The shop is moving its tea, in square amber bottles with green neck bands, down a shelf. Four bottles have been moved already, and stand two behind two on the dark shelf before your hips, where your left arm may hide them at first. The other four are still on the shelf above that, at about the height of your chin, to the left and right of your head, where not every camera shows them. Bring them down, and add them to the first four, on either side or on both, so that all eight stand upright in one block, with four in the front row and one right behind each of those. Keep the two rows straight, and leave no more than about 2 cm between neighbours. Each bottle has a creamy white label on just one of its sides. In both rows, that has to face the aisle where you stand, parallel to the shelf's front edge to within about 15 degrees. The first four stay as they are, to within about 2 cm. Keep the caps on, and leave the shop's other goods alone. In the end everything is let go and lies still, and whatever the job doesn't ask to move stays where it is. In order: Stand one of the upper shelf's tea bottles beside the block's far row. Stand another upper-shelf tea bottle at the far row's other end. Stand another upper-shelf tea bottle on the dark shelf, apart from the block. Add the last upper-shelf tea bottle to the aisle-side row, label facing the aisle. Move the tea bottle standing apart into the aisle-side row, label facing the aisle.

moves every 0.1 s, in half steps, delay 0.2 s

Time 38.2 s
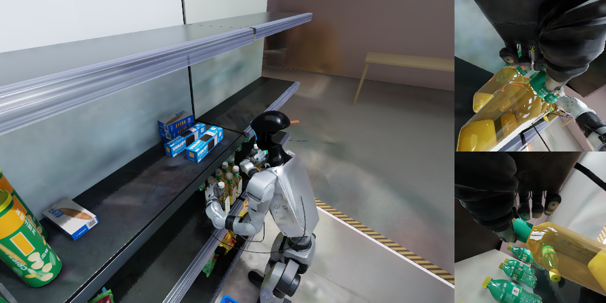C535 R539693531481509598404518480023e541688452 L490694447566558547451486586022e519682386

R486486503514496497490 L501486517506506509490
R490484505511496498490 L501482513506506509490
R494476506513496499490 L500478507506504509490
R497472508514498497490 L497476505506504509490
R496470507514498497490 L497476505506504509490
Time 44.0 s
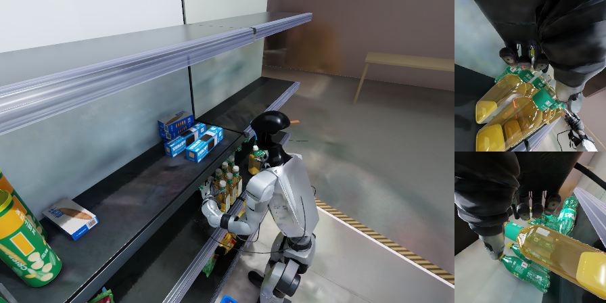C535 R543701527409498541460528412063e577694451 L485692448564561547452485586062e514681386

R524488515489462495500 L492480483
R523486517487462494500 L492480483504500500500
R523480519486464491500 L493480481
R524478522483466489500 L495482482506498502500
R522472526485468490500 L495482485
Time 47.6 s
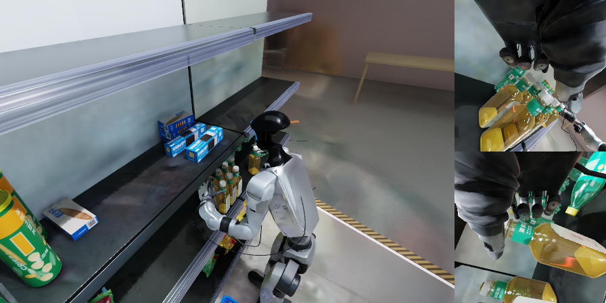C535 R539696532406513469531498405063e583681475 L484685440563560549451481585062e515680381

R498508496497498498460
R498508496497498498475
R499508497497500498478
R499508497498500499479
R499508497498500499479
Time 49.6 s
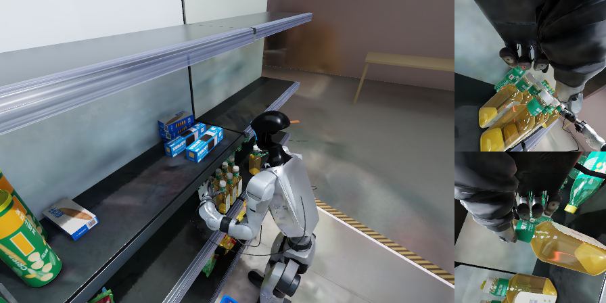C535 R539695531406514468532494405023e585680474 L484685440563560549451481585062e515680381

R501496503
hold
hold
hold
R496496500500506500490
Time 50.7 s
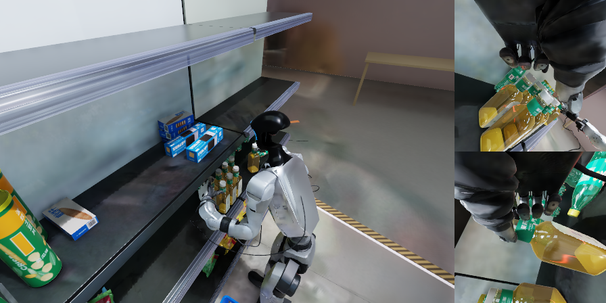C535 R537691531403514481518496402023e588682469 L484685440563560549451481585062e515680381

R478484472502546497490
R479496463502546497490
R479506458500546496490
R482508451503548495490
R480506445506546494490e462528459
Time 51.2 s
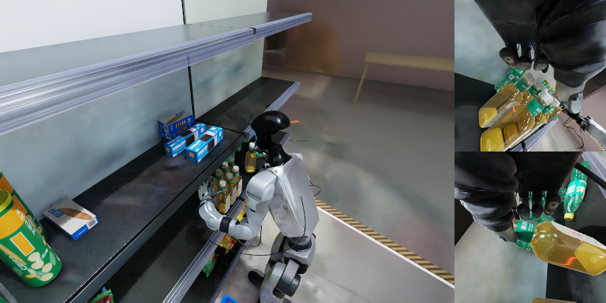C535 R532687526402513516484494402023e587688460 L484685440563560549451481585062e515680381

R482506442503542495490e462524459
R482504439505538496490
R482500439504532498490
R482498442505528496490
R479494447505522496490
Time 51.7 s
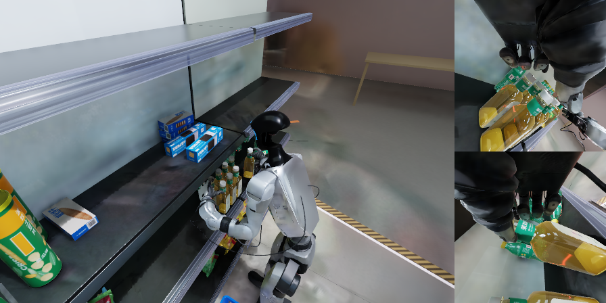C535 R528690515413515547452495412023e579693451 L484685440563560549451481585062e515680381

R475492449506518499490
R473494452506514499490
R471496456503510499490
R477498469504506498490
R477500473
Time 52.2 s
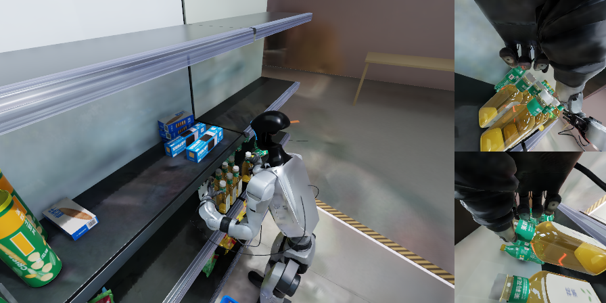C535 R525690506422515561438496422023e571695445 L484685440563560549451481585062e515680381

R479500477504502498490
R474498477502502501490
R478496479
R481496481
R480498480
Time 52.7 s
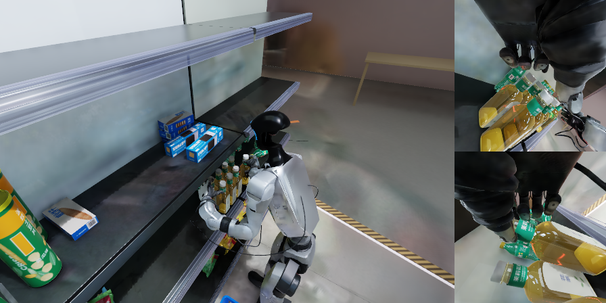C535 R522691503424516563435497424023e567696442 L484685440563560549451481585062e515680381

R477498481
R475498480503500502490
R480494483
R485492483
R490490486
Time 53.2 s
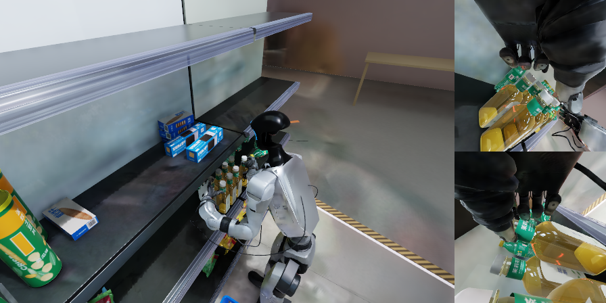C535 R519693501425517565434497425023e566696442 L484685440563560549451481585062e515680381

R490490486
R488490485
R488490485
R490492489
R496494495
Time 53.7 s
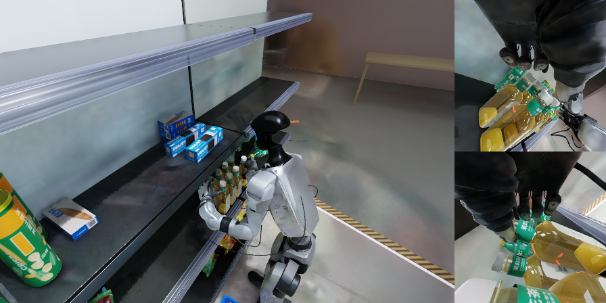C535 R519692500426516565434497425023e565695441 L484685440563560549451481585062e515680381

R499496497
R498498499
hold
hold
hold
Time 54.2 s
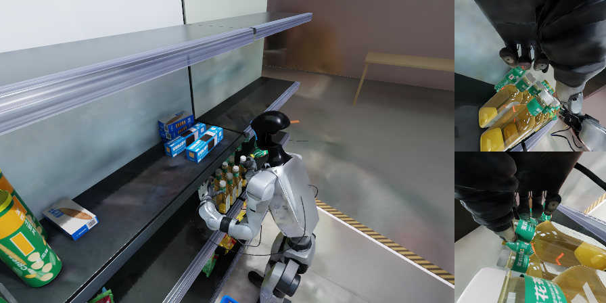C535 R518691499425515564435498424023e565695440 L484685440563560549451481585062e515680381

hold
R494506494
R492510490498500499490
R489512488
R492508490
R496510495
R497512498
R499518497
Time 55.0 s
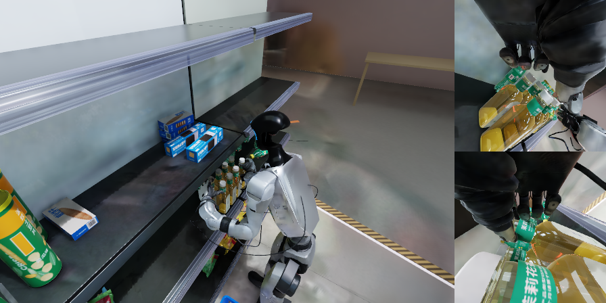C535 R516693498425516564435498424023e564695439 L484685440563560549451481585062e515680381

R499516497e500498486
R501512498e498498485
R502504501
R503502502499500497532
R503502502499500497532
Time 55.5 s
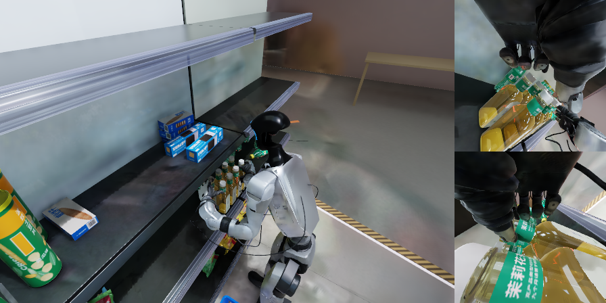C535 R516695497425515564435497424023e564695438 L484685440563560549451481585062e515680381

R502504501498500499523
R501516498494498494500
R501516498496498495500
R502512497495498497500
R501508498
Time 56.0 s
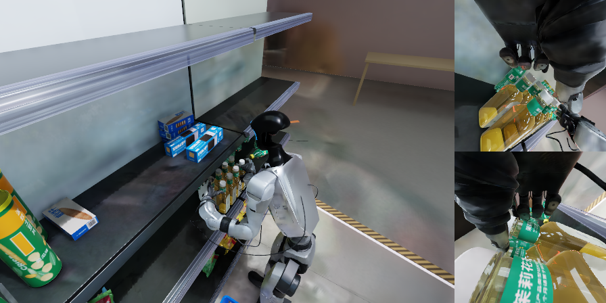C535 R516694498425514565434498424049e564695438 L484685440563560549451481585062e515680381

hold
hold
hold
hold
R512492489503496499500
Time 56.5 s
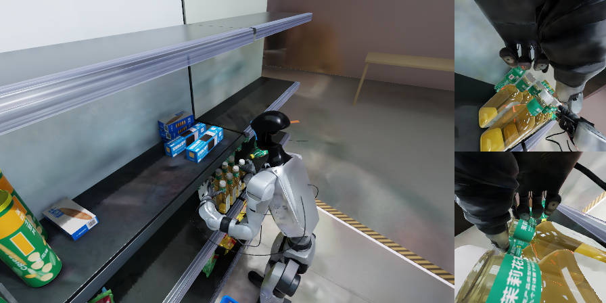C535 R516696497425516564435498424049e565695437 L484685440563560549451481585062e515680381

R524486480504492498500
R529476473506492499500
R528468475506496502500
R521460492506500506500
R517454511507502507500
R512450534508504510500
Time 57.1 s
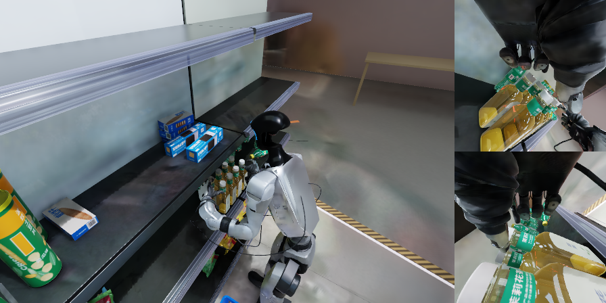C535 R521692494423515562438499422049e570695436 L484685440563560549451481585062e515680381

R510450549508506510500
R507464549506506506500
R505480541501504503500
R506494525
R505500522
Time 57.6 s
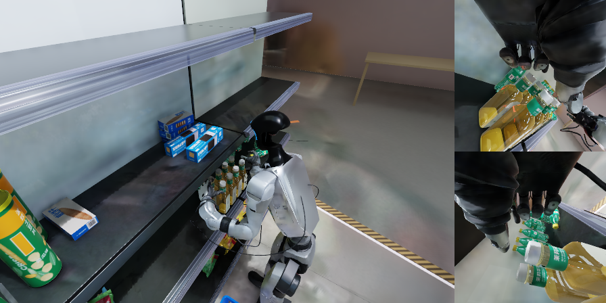C535 R522682501423506564436499423049e567695440 L484685440563560549451481585062e515680381

R503502521
R502500523500504500500
R502502515
R502504515
R502506515
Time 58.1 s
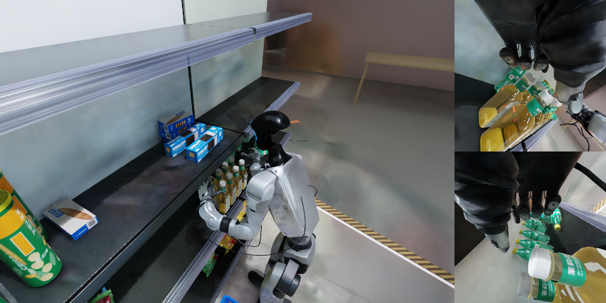C535 R523681505424506564435498424049e565696443 L484685440563560549451481585062e515680381

R503504518
R502502515497502501500
R501500513
R501502506
R501504503
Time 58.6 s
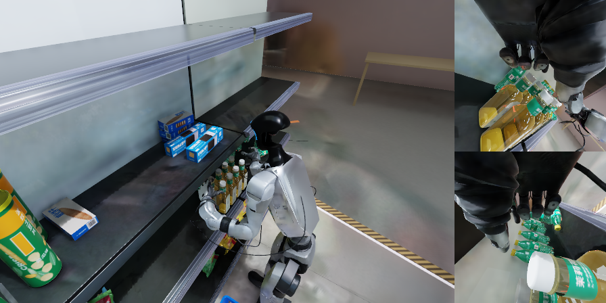C535 R523682508425506565434498425049e564696445 L484685440563560549451481585062e515680381

hold
hold
hold
hold
hold
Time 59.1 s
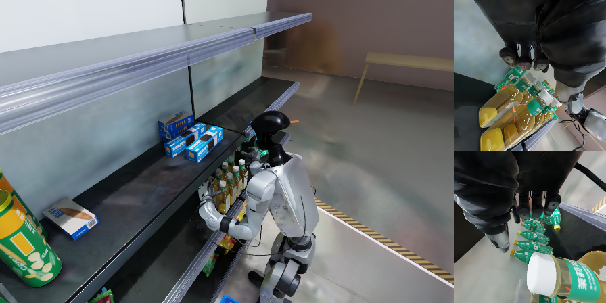C535 R523682509425507566434497425049e564696445 L484685440563560549451481585062e515680381

hold
hold
hold
hold
hold
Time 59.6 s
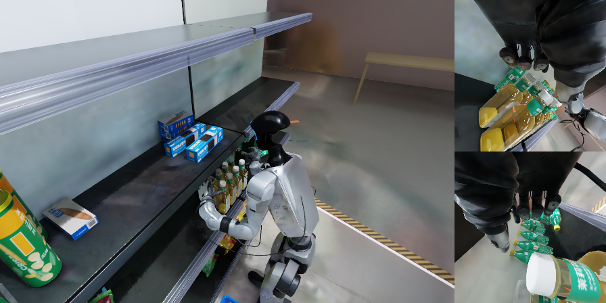C535 R523682509425507566434497425049e564696445 L484685440563560549451481585062e515680381

hold
hold
hold
hold
hold
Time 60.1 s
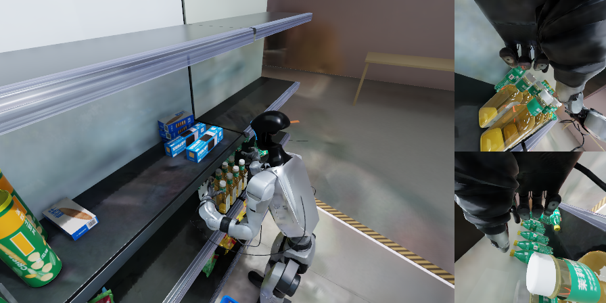C535 R523682509425507566434497425049e564696445 L484685440563560549451481585062e515680381

hold
hold
hold
hold
hold
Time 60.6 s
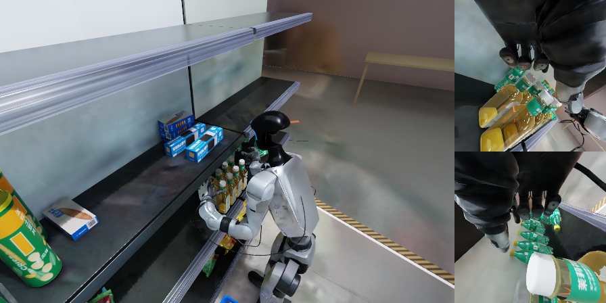C535 R523682509425507566434497425049e564696445 L484685440563560549451481585062e515680381

done
